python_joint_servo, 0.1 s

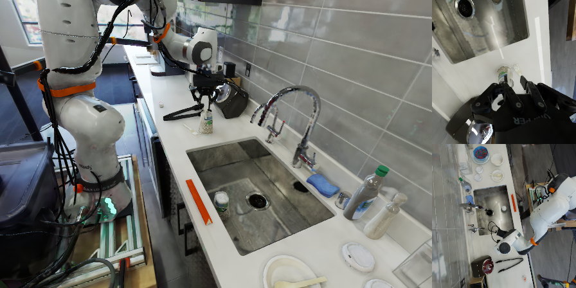R joints 35 8 -1 -125 1 135 -39, 456 317 352, 1 2 -100, -96 29 0, 41. Camera 123 -592 803, 34 75 -57, 93 -37 6
arm.servo_j([0.616, 0.142, -0.013, -2.182, 0.012, 2.350, -0.687])
arm.gripper.move(0.041)

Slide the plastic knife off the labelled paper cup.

arm.servo_j([0.623, 0.169, -0.018, -2.152, 0.009, 2.334, -0.677])
arm.gripper.move(0.040)
